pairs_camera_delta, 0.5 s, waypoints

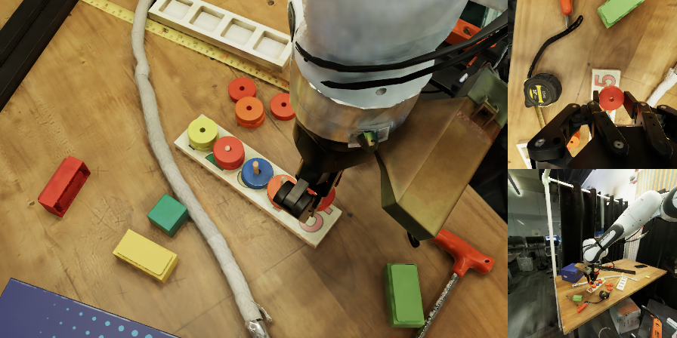R 66 22 507, 0 45 89, -60 71 -36, 36. Camera 546, 0 -45 -89

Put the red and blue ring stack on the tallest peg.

position x=+1 y=+2 z=+7 rotation rx=+0.0 ry=-0.1 rz=+0.0 grip=-11
